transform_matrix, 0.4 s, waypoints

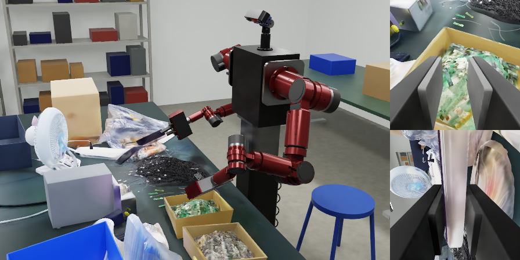R 364 -422 71, 93 1 -37, -37 0 -93, 15. L 480 392 140, 26 -72 -64, -94 -34 0, 21. Camera 945 1676 884, -32 -88 -34, -94 34 0
right matrix: 0.010 -0.374 0.927 0.364 -1.000 -0.003 0.010 -0.422 0.000 -0.928 -0.374 0.071; gripper: 0.015
left matrix: 0.218 -0.941 0.258 0.480 -0.602 -0.338 -0.724 0.392 0.768 0.002 -0.640 0.140; gripper: 0.021

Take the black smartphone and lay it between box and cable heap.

right matrix: 0.011 -0.372 0.928 0.364 -1.000 -0.003 0.010 -0.421 -0.001 -0.928 -0.372 0.084; gripper: 0.000
